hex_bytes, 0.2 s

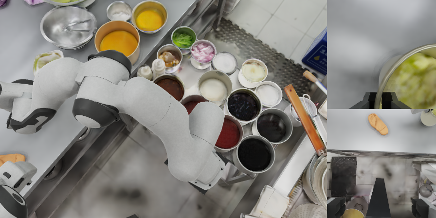R -441 949 20, 1 100 1, 59 -1 81, 78. L -544 1201 367, 3 100 9, 32 -9 94, 3. Camera 1306, 0 96 29, 100 0 0

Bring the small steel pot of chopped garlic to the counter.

8008008008008008000008007FF833800800800FFF
